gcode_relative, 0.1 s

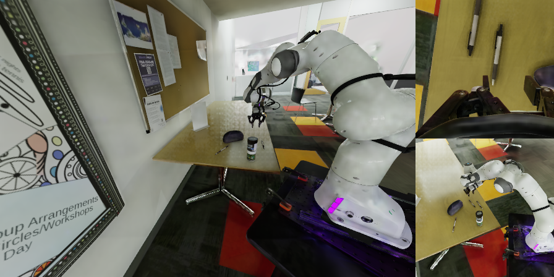R 569 -444 139, 0 0 -100, 70 71 0, 51. Camera 58 556 590, 66 -60 -45, -69 -72 -7

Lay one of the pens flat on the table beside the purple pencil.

G91 G1 X0.2 Y-0.7 Z-8.0 A-0.1 B0.0 C-0.4 S49.9
